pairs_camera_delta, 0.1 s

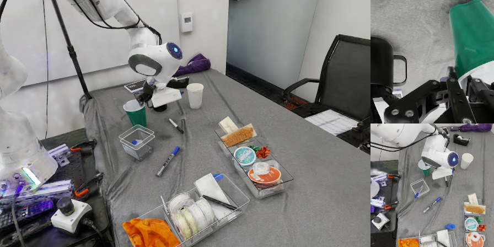R -195 -94 1007, -46 45 77, -73 30 -61, 9. Camera 610, -6 -82 -57

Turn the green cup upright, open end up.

position x=-10 y=-7 z=-2 rotation rx=+0.6 ry=-1.8 rz=+0.5 grip=-9
